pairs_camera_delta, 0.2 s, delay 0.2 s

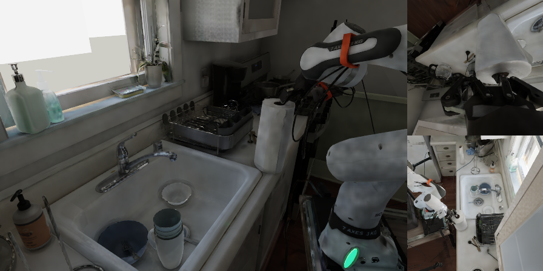R 322 -126 954, -29 51 81, -86 24 -45, 48. Camera 582, 0 -90 -44

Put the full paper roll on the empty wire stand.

position x=-6 y=-29 z=-16 rotation rx=-0.9 ry=+0.0 rz=+0.2 grip=-40
